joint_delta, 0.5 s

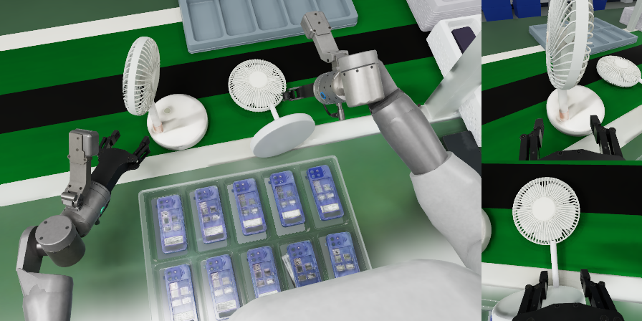R joints 34 20 -27 -86 89 68 -58, 560 -141 150, 48 16 -86, 14 -98 -10, 43. L joints 4 34 8 -97 -34 17 -17, 519 228 144, 84 -44 -32, -43 -90 11, 62. Camera 123 68 887, 38 -7 -92, -18 -98 0

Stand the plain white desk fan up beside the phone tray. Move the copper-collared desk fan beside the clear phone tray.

R681491316742660502514499 L371459557748508342335499
